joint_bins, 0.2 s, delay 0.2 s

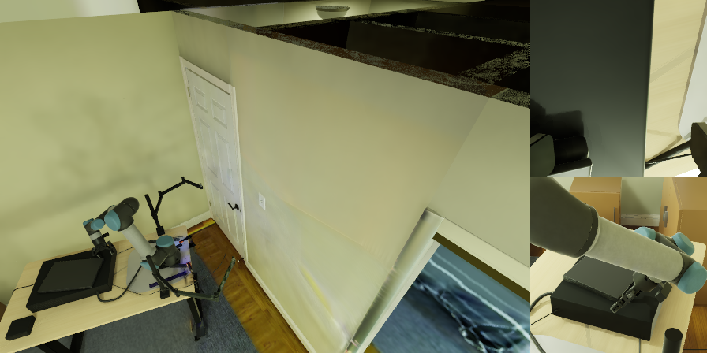R joints -216 -71 106 -90 -72 51, 454 -74 16, -26 57 -78, -96 -4 29, 85. Camera -422 1311 1686, -20 -75 -63, -97 26 0

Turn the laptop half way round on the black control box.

129 126 131 125 131 133 255
